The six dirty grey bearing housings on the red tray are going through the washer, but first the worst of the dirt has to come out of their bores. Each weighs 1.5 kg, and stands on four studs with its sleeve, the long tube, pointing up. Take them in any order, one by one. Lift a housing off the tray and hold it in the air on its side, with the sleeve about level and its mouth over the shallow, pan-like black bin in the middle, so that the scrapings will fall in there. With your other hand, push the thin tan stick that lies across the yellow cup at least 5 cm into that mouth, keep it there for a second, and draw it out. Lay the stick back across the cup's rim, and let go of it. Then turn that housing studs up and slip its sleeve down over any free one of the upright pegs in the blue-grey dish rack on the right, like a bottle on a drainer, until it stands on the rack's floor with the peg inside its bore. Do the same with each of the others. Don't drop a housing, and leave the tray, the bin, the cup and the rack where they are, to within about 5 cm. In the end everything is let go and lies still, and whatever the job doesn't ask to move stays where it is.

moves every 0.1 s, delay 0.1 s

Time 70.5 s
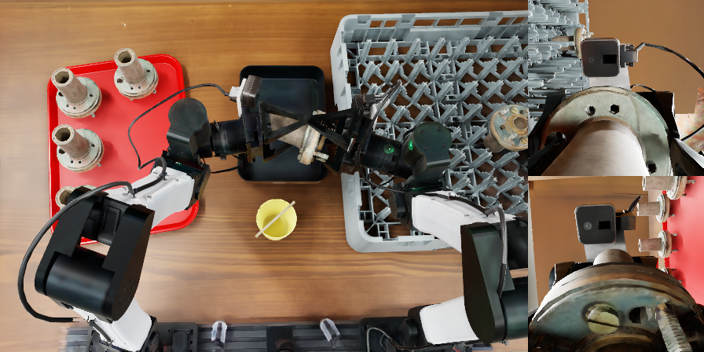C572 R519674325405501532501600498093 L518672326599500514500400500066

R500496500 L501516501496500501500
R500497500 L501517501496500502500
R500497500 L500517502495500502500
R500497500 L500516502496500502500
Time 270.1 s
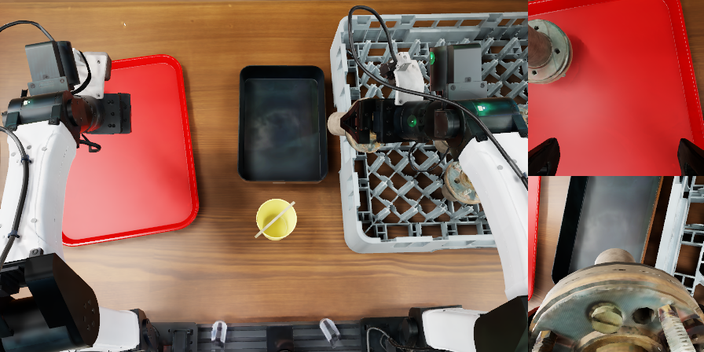C572 R544675331453581535588540524093 L429685342499589546600501500076

R501506502496490497490 L473503515499489499500
R502507502496490496490 L473503514499489499500
R504508501495490495490 L470502517500488499500
R506509502494489493490 L462503521500486499500
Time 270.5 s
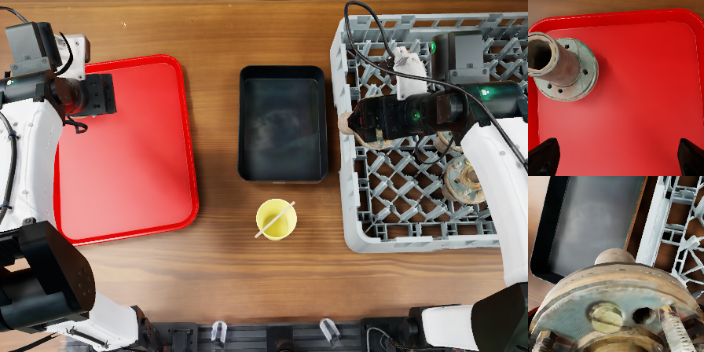C572 R548675332461586532591530530093 L420685350495588548600500510076

R503509501495491496490 L471506512498489499500
R506510502494490495490 L472506512498488499500
R510511501493489493490 L470505515498488499500
R511512501493489492490 L467504517499487499500
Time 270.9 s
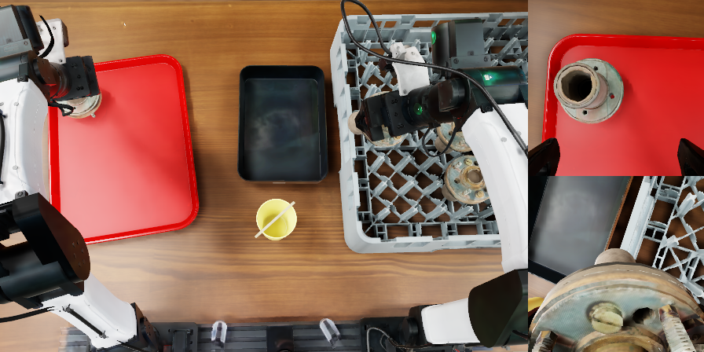C572 R551675333468591528591520536093 L411685357491587548598499520076

R516514503493487488490 L469507512498488499500
R520515502491486485490 L474507508498489499500
R524517502490484483490 L483506503498492499500
R526518503490484483490 L489505498497494499500
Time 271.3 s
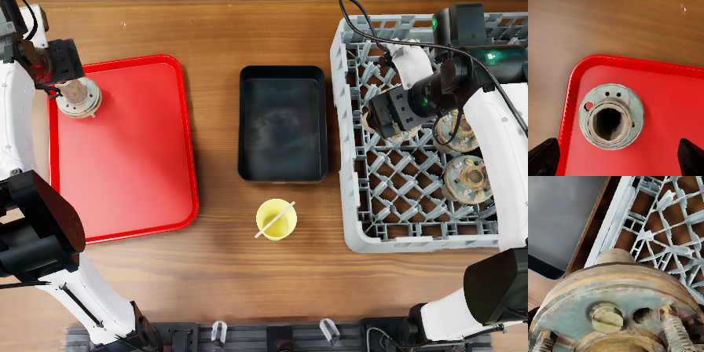C572 R557675335479595523588508546093 L403685363486587548596499529076

R521518500490487487490 L494505495497496499500
R519517498490488489490 L494505496498497499500
R517517495489489490490 L495506495498497499500
R516517495489490490490 L495506495498497499500
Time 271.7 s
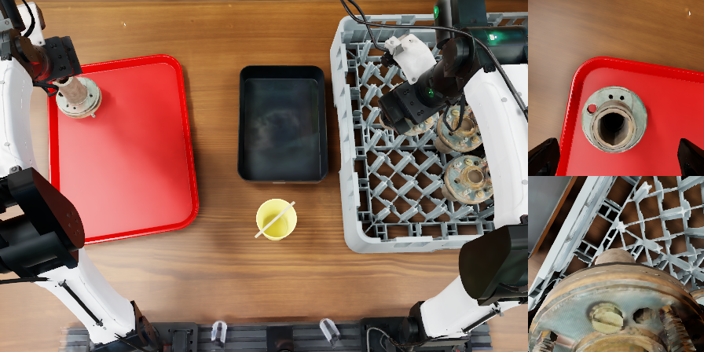C572 R563676337490598519583497556093 L402685364485587547595499531076

R515517495489491491490 L496506496498498500500
R513517494489493492490 L497506496
R513517493489494493490 L499505497
R514517492488494492490 L500504498
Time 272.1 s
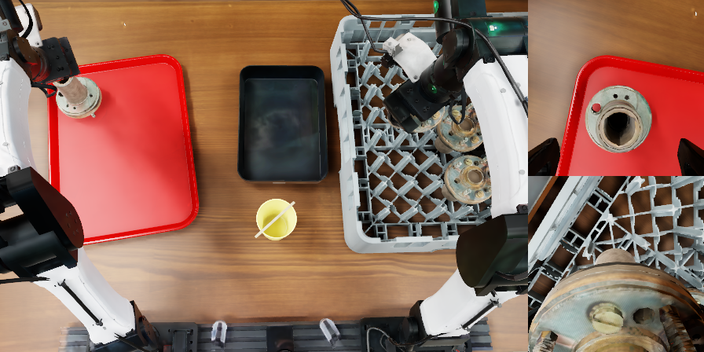C572 R566676339496598517578492563093 L401685363484587547594499533076

R515517492488494492490 L500504498
R516518492489495492490 L501504498
R513517492489497493490 L501503499
R510517490489498495490 L501503498
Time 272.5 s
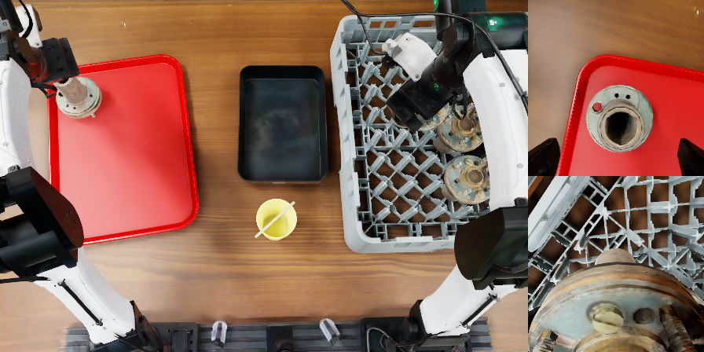C572 R567676339499599515574490567093 L400686363484587546594499533076

R508516490490499496490 L501503498
R508516489490499496490 L501503498
R508516489490499497490
R507516489490499497490
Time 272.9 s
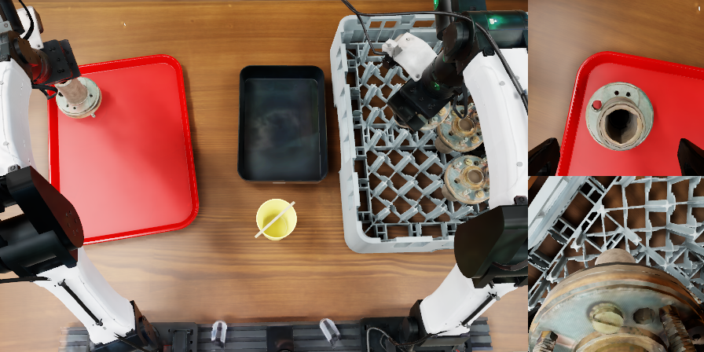C572 R568676339500599514573490567093 L401687362485588545594499533076

R507515491491500497490
R505511495494500497490
R503505497497500498490
R501501497
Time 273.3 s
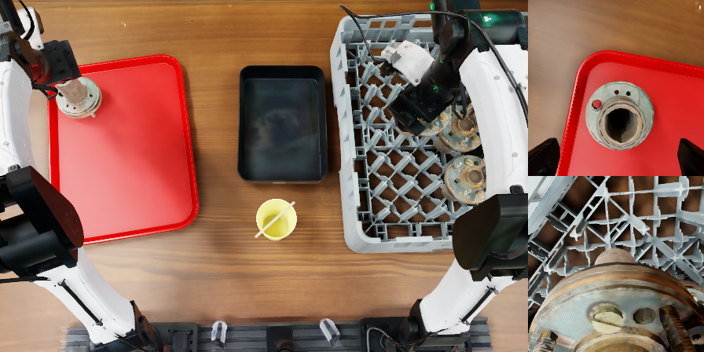C572 R570680338503600507573493568093 L401687362485588545594499533076

R500500497
R500500498 L500498501
hold
hold
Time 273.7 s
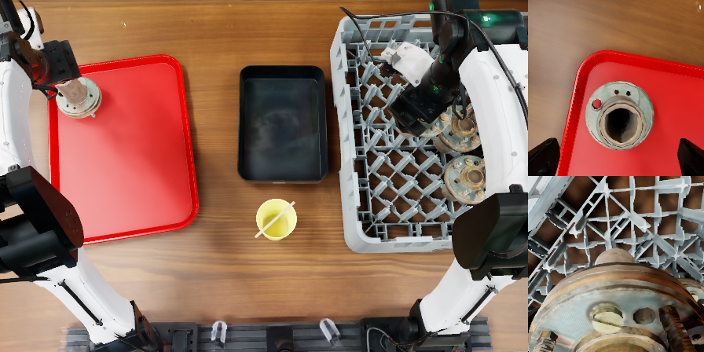C572 R570680337503600507573493569093 L401687362485588545594499533076

R501504499499500500490 L499508503
R501508499497501500490 L499518505
R501511500496501500490 L498532505
R501514500495500500490 L499543505
R501514501496500500490 L499542503497500499500
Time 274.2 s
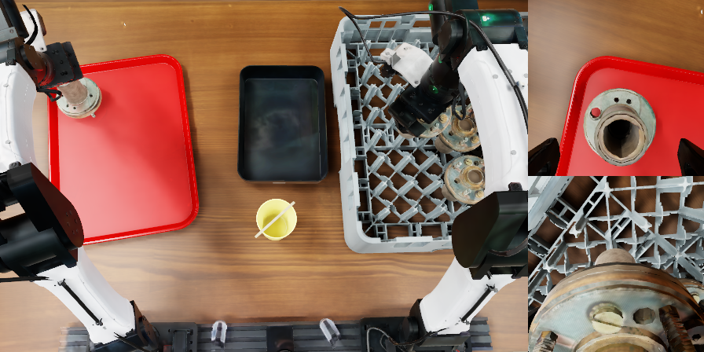C572 R570681337503600505573494569093 L400691364484586548594499533076

R501513501496500500490 L499544502496500498500
R501513500496501500490 L499543504
R501512500496501500490 L499535503
R501514500496500500490 L500534500
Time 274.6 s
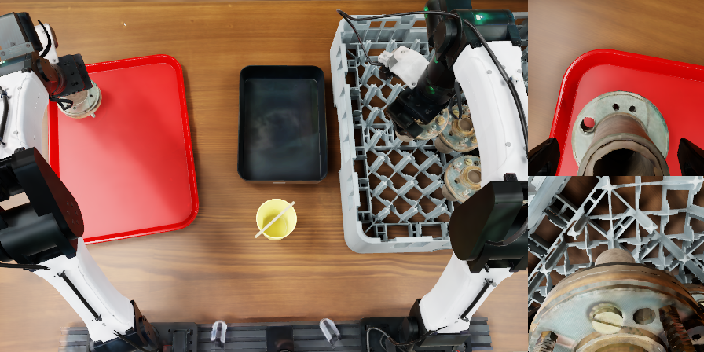C572 R570685337503600502573497569093 L400704366484587546594499533076

R501515500495500500490 L499529501
R501517500495500500490 L499520501
R501519501494501500490 L500515499
R501519501494500500490 L500508500
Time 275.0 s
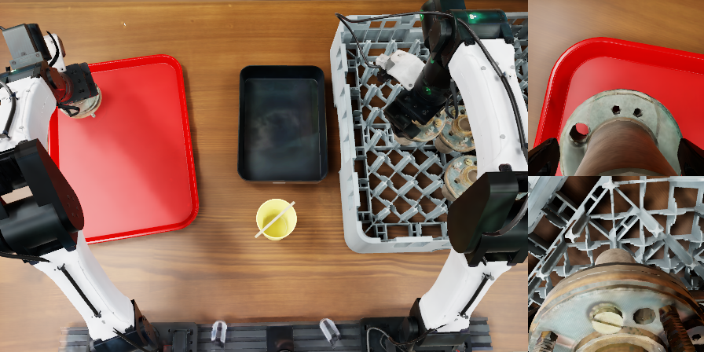C572 R570688338503600498573499569093 L399711366485588545594499533076

R501519501495500500490 L500506501
R501520502 L500506500
R501522500500500500490 L500506500
R501519497 L501506500
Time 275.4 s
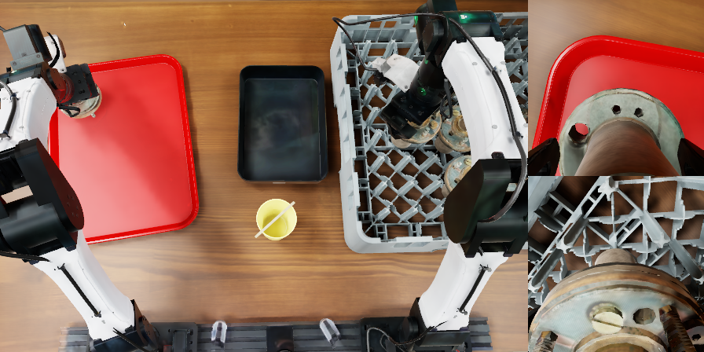C572 R570693339503600496573501569093 L399712366485588545594499533076

R501523489497500500490 L501504500
R501519490 L501502500
R501519490499500500490
R501514489
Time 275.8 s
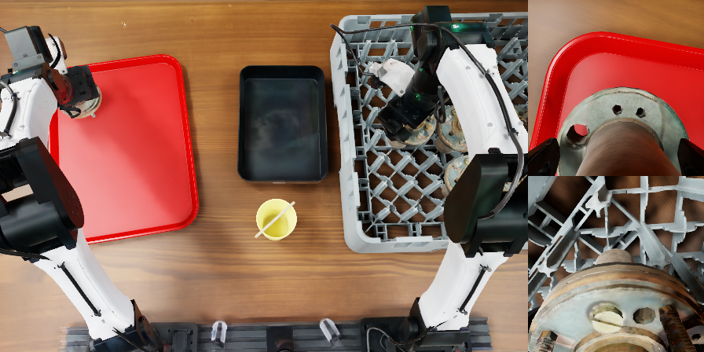C572 R570700340503600497573500569093 L399713366485588545594499534076

R501511489
R501508490500500500490
R501507490
R501508489
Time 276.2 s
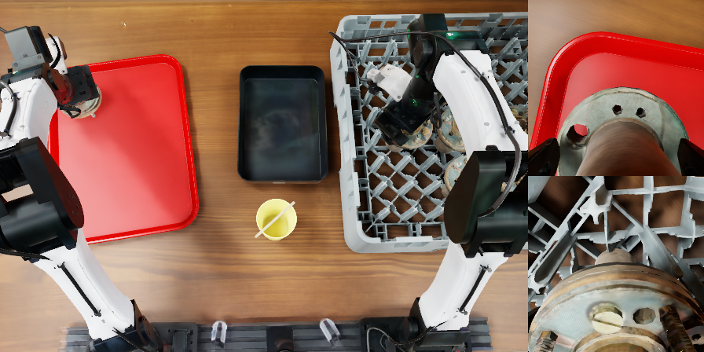C572 R570703340503600498572499569093 L399713366485588545594499534076

R501508488
R501508488
R501508488
R501508488
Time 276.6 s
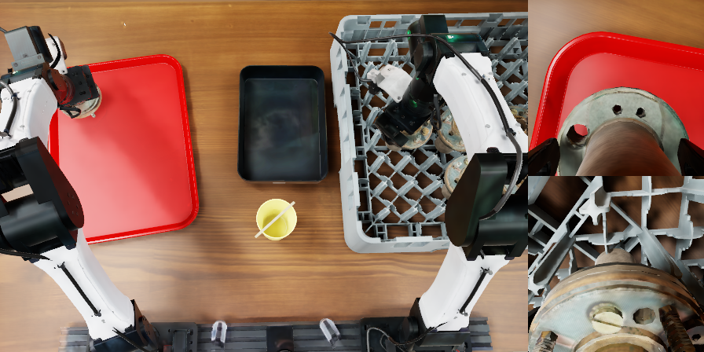C572 R570703340503600499572498569093 L399713366485588545594499534076

R501508488
R501508488
R501508489
R501508490497501501490
R500506492
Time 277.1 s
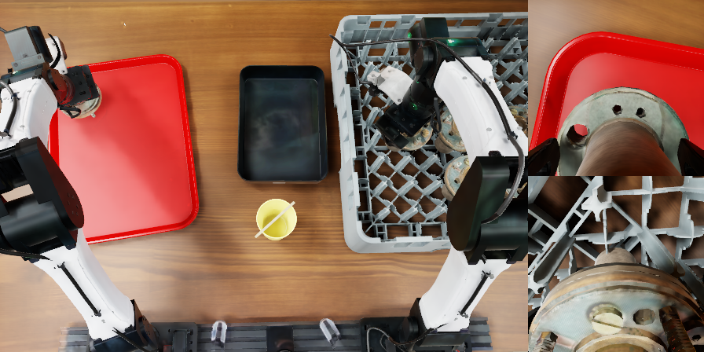C572 R570704340503600501572497569093 L399713366485588545594499534076

R500506493497500501490
R500506494496500500490
R500506494497500500490
R500506495497500500490
R500506495497500500490
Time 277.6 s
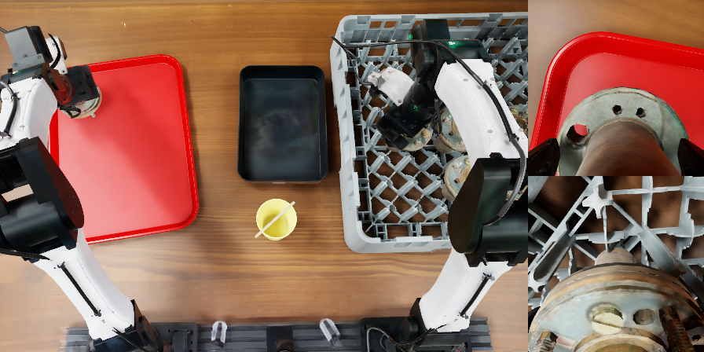C572 R570704339503600502572497569093 L399713366485588545594499534076

R499505496
R499505496
R499505496
R499505497
R499504497
R499504497
R499504497
R499504498
R500504498
R500504498
R499504498
R499504498
R500504498
R500504498
R500504498
R500504498
R500503498
R500504498
R500504498498500500514 L500500500500500500460
R500503498 L500500500500500500460
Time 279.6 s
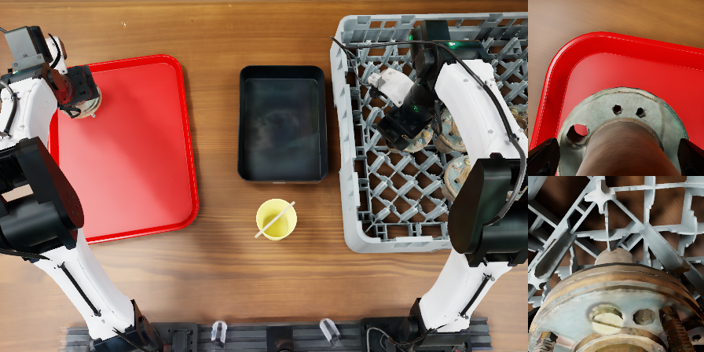C572 R570704339503600501572497569093 L399713366485588545594499534066

R500503498 L500500500500500500460
R497502506 L498500499500499501460
R495501508503500502500 L498500499500499501460
R495500507503500502500 L498500499500499501460
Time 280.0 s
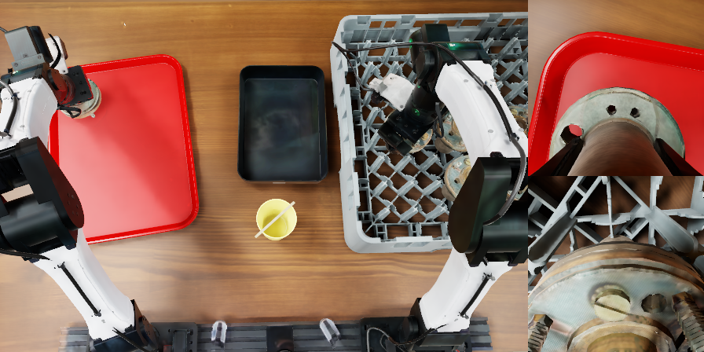C572 R572705336506600497572498569094 L400713366486588545594498533046

R496490507505500502500 L498491499501499502490
R496481508508500502500 L498482499503499502490
R497468508511500502500 L500464499506499503490
R497455509515500502500 L501447499509499505490
R496438509521500502500 L512438497510501499490
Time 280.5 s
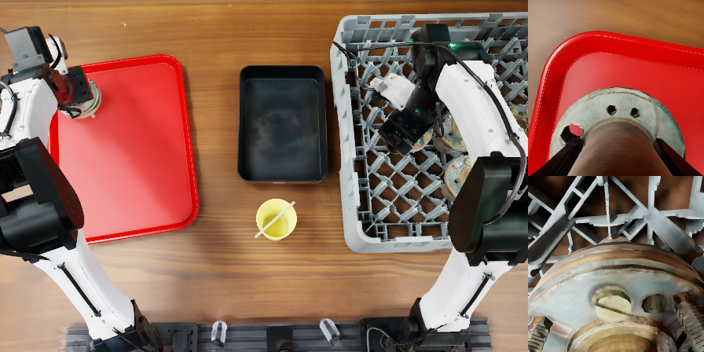C572 R572704337505600498573497569094 L400713365486588545594498533046

R498427507524500502500 L523429497512503493490
R499443505519500501500 L521429504514503494490
R500464504512500500500 L516430512517503496490
R501482504507500499500 L510430519518503499490
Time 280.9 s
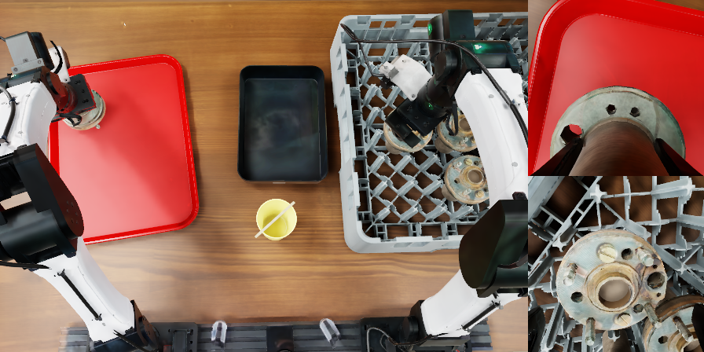C572 R571689338502599515573488567095 L403713359490592539594496535046

R501486504505500499500 L509430520518503500490
R502486503505500499500 L509430520518503500490
R502486504505500499500 L509430520518504500490
R502487504505500499500 L506431519518503501490
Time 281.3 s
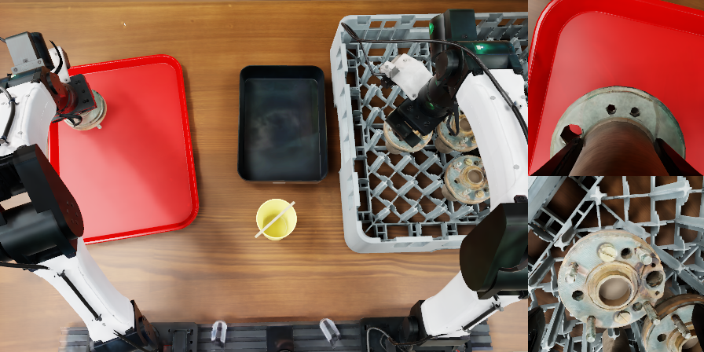C572 R571688338502599516573488567095 L404712359492592539593493536046

R497481501507503502500 L516428515519504496490
R497482501507503502500 L513431514517503498490
R493481500508506506500 L524436508516503493490
R492488500506506507500 L525448505513503492490
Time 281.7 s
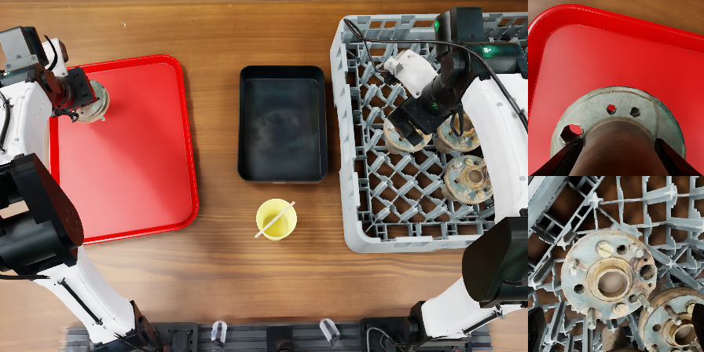C572 R570683338502598521574485565095 L408704360498589546593485533046

R487494498505508511500 L534455501510504488490
R484497496504510515500 L542459496509505484490
R484499495502509515500 L539462495509505485490
R482498495502510516500 L543461495510506483490
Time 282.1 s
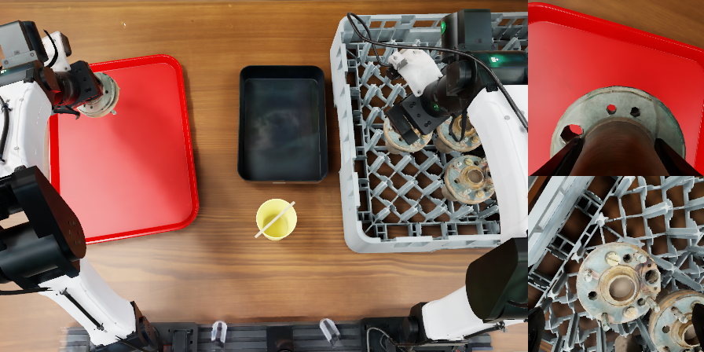C572 R567680337494596528580488559095 L416698359509587549591473531046

R480498496503511518500 L546460493510507481490
R483499495502510516500 L542462492509506482490
R482498494501510518500 L547463491509507480490
R481497495501510519500 L551463490509507478490
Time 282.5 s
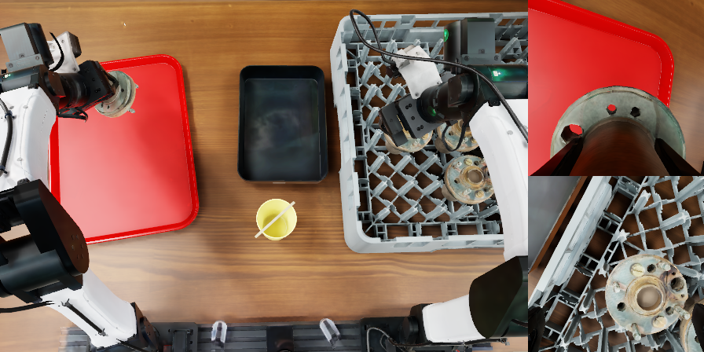C572 R562678336482593532586499551095 L426693357522583551587460528046

R483498496500509518500 L548466491508507479490
R482497495500509519500 L551465492509508477490
R481497495500509520500 L554463492510509476490
R484498494499508518500 L549465491510508477490
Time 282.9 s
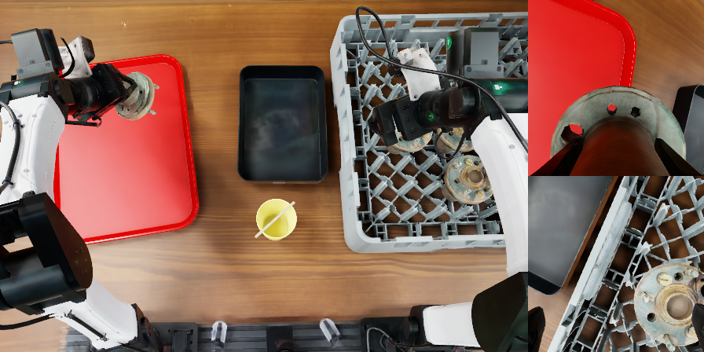C572 R556677335470588537589513543095 L436690354535578552580446526046

R483497494498508519500 L553464489509510476490
R482497495498508521500 L557464487508511473490
R483498495498506519500 L552466488508511475490
R482497494497506520500 L555466486507512474490
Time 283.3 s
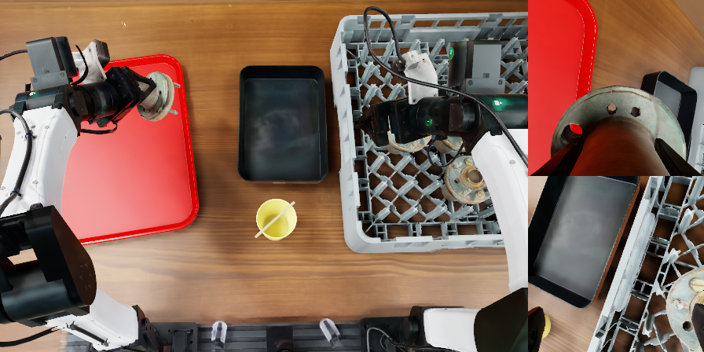C572 R551676333458581540589528537095 L447688352548570553572434523046

R481497494497506521500 L558465483507514472490
R484498494497505519500 L552466484506513474490
R483498493496505520500 L556466481505515473490
R482497493495504522500 L558465479506516471490
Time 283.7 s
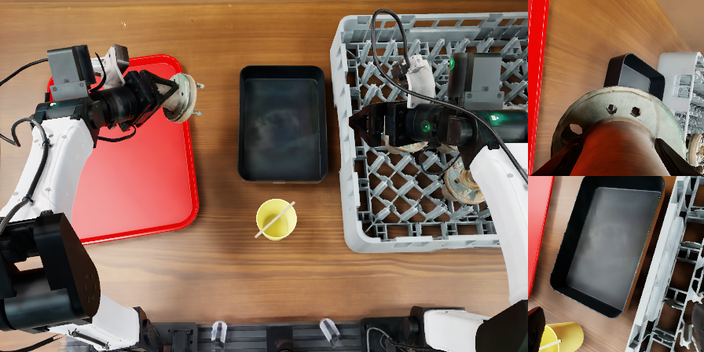C572 R546674332446573542584544532095 L459686350560561552561423519046

R484498493495504519500 L552466479505515473490
R483498492494503520500 L555467475503516472490
R482498492494503522500 L557467473503517471490
R484499492494502519500 L551468474503517473490
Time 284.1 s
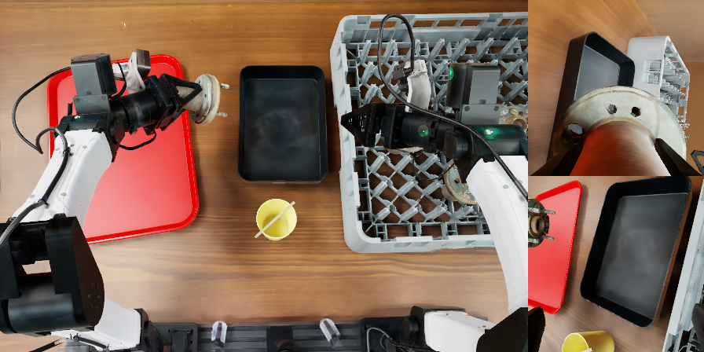C572 R542673331435562544576559528095 L471685349572548551549413513046

R483500491492501520500 L552469470500518472490
R481499492492501522500 L553470468500519472490
R483500491493500519500 L546472470499517475490
R482501489490499520500 L547477467496519476490
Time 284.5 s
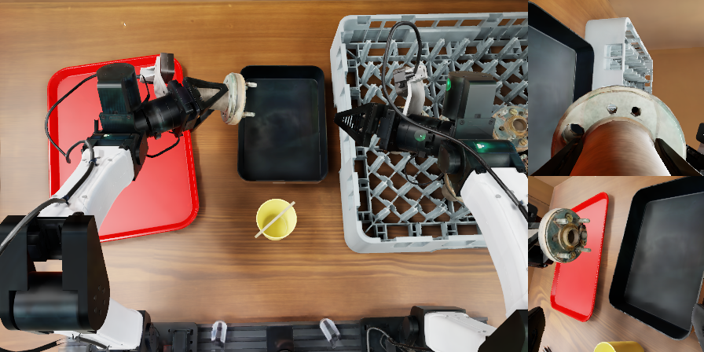C572 R537672330426550544564573524095 L484681347583529548531405504046

R481500490490498521500 L548483467495519476490
R483501490490498519500 L540490473494516480490
R480503487488497521500 L533502477489515484490
R477504487487496523500 L526514482487511488490
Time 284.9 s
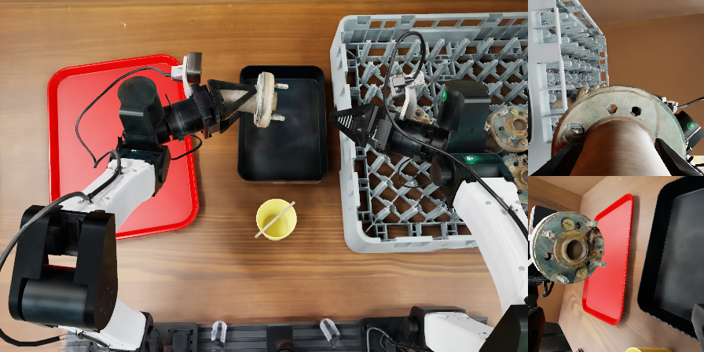C572 R533672329418537543549584522095 L498671340593506536509401493046

R474506484483494525500 L515517491488506493490
R474510483479492525500 L507515497490502496490
R482515486479493518500 L501510500494500498490
R484519487477493515500 L500508502497498499490
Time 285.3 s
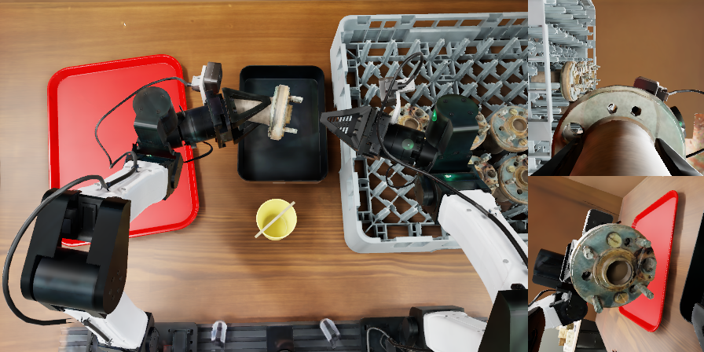C572 R526669327409517538527594522095 L503672336596501528501400502046

R485515490481494513500 L500508502
R485515491482494512500 L499508502
R487517492482495510500 L500508502
R491516494484496507500 L500507502
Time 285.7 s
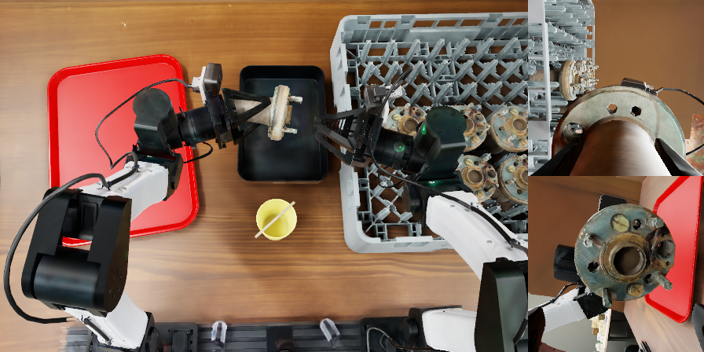C572 R522670325405507532512598515095 L503673336596501528500400503046

R492515495486497506500 L500504503
R492514495488497506500 L500500502
R490515495488496506500 L500498501
R491517495487496505500 L500498500
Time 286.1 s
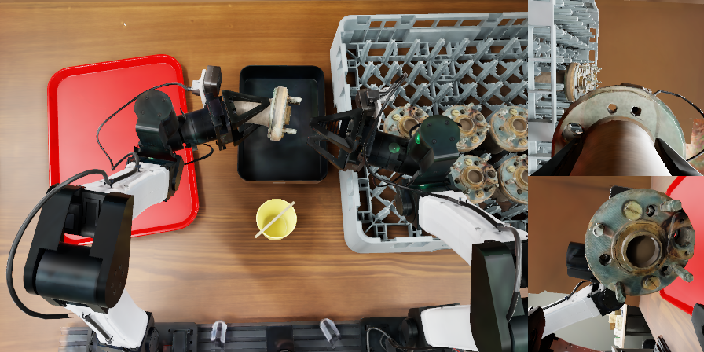C572 R520670324404502529505599509095 L503675337596502530500400505046

R493516496489497503500
R496514497491498501500 L501498499
R497512498494499500500
R498511499496499500500
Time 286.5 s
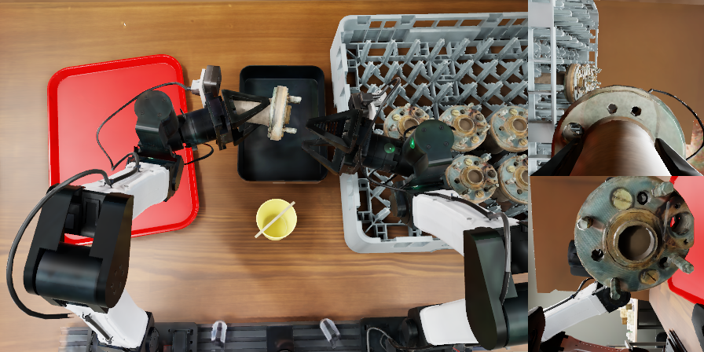C572 R518671323403500526501600502095 L503675337595502530500400504046

R498511499496500500500
R498511499496500500500
R498509499
R499505500
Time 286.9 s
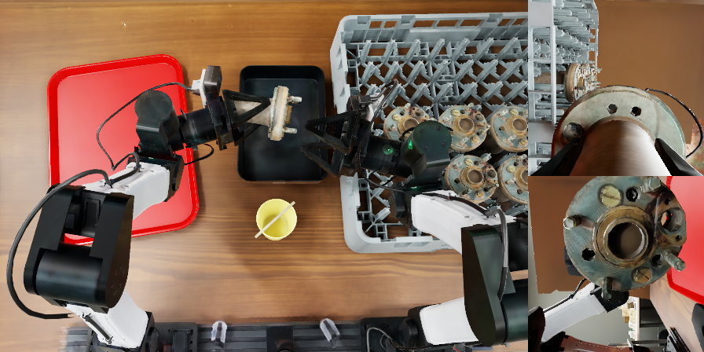C572 R518673322403501525501600499095 L503675337595502530500400504046

R500503501
hold
hold
hold
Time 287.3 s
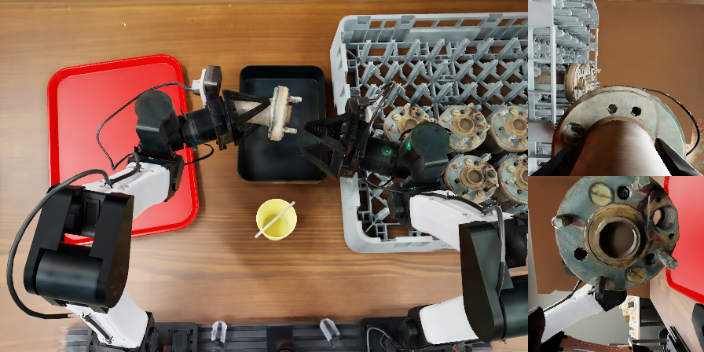C572 R517674322403501525501600498095 L503675337595502530500400504046

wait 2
R498500500 L504499497501502500490
R496501499 L508499495501503500490
R493501499 L513499492501504500490
R492501499 L516499490501505500490
R493500500 L516499490501505500490
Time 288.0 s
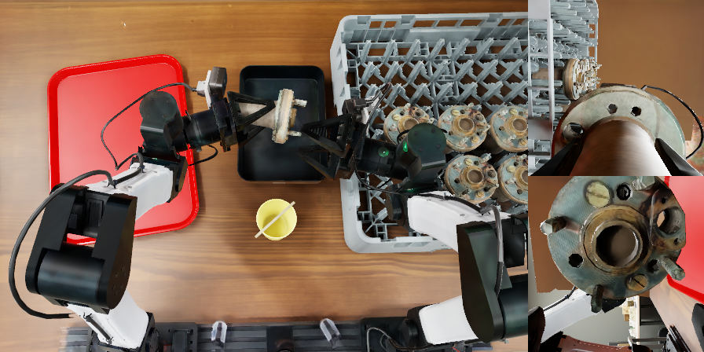C572 R516674322403501524501600499095 L506675335596502527500400504046

R494500501500500500500 L514499491501504500490
R497499502 L512499492501504500490
R499499503500501500500 L511499492501504500490
R502498505501503500500 L510499492501503500490
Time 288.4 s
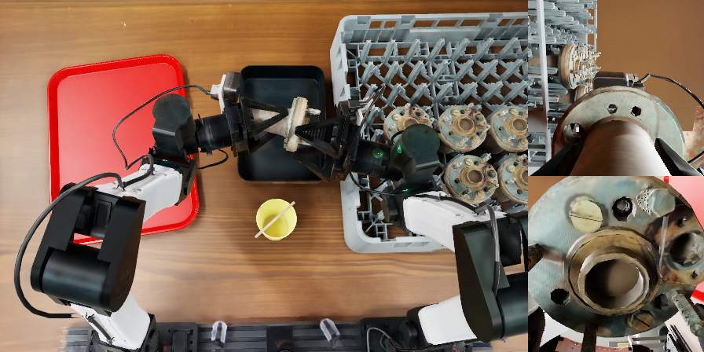C572 R514675321403501524501600498095 L511675332598502522501400504046

R504498507501503500500 L510499493501503500490
R507498508501504500500 L509499493501503500490
R509498508501504500500 L508499493501503500490
R507498507501503500500 L505499496
